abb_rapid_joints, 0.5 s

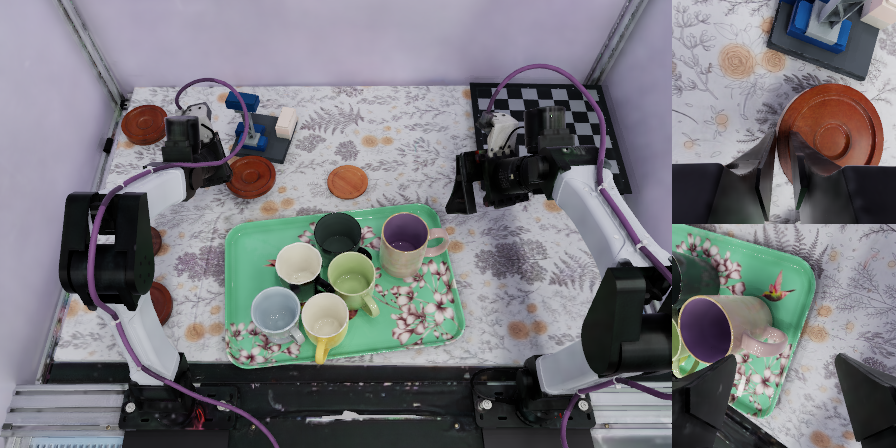R joints 2 85 67 -41 -29 -8, 329 -212 161, 43 51 -75, 40 -85 -35, 89. L joints -2 107 64 0 5 -12, 474 268 68, 73 -12 -67, 5 -97 22, 11. Camera -182 7 948, 51 2 -86, 0 -100 -3
T_ROB_R: MoveAbsJ [2.3,84.5,66.7,-41.3,-29.5,-7.8], vmax, fine, tool0;
T_ROB_R: g_MoveTo 88.6;
T_ROB_L: MoveAbsJ [-1.9,106.9,64.4,0.2,5.3,-12.1], vmax, fine, tool0;
T_ROB_L: g_MoveTo 10.9;

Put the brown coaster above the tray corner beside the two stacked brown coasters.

T_ROB_L: MoveAbsJ [-1.9,107.3,64.6,1.2,5.8,-11.8], vmax, fine, tool0;
T_ROB_L: g_MoveTo 0.0;
